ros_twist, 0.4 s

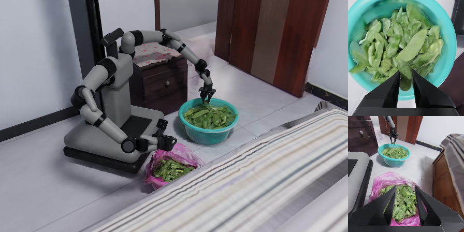R 410 -250 370, 30 87 -40, 95 -25 17, 43. L 433 341 240, -1 -18 -98, -100 0 1, 26. Camera 827 -1398 1346, -27 78 -56, 94 33 0

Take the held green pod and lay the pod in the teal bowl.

right_twist: {linear: {x: 0.000, y: 0.000, z: 0.000}, angular: {x: 0.00, y: 0.00, z: 0.00}}
right_gripper: {position: 0.043}
left_twist: {linear: {x: -0.002, y: 0.002, z: -0.004}, angular: {x: 0.00, y: -0.01, z: 0.01}}
left_gripper: {position: 0.023}
